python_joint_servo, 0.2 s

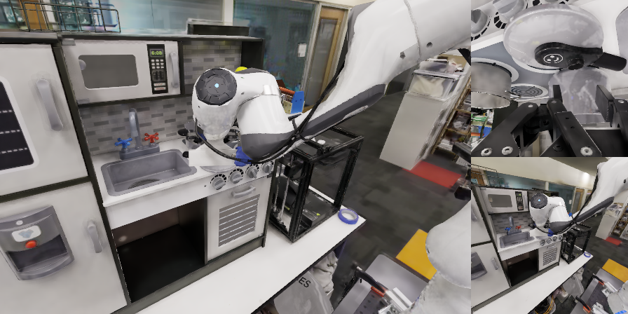R joints -33 7 58 -119 -67 132 98, 639 153 607, 62 -39 -68, 53 85 0, 40. Camera 94 530 931, 66 -58 -49, -64 -77 5
arm.servo_j([-0.577, 0.121, 1.012, -2.081, -1.164, 2.298, 1.713])
arm.gripper.move(0.040)

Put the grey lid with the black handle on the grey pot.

arm.servo_j([-0.568, 0.128, 1.006, -2.080, -1.184, 2.290, 1.729])
